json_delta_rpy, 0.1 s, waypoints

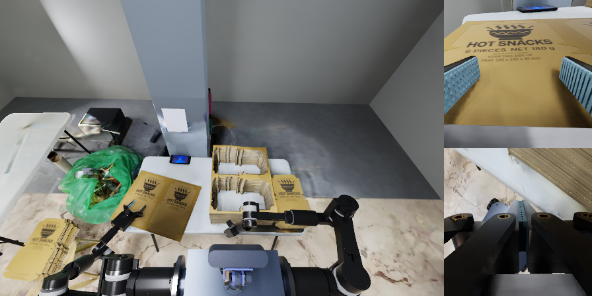R 267 -5 126, 17 25 -95, 57 -82 -11, 0. L 481 596 16, 88 -35 -32, -37 -93 0, 84. Camera -46 56 1305, 63 -2 -78, 0 -100 3

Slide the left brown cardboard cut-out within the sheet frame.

{"right": {"position": {"x": -0.6, "y": 7.3, "z": -2.9}, "rotation": {"roll": 0.0, "pitch": -0.1, "yaw": 0.3}}, "left": {"position": {"x": -13.9, "y": -9.3, "z": -1.9}, "rotation": {"roll": 0.3, "pitch": 0.3, "yaw": -0.6}}}
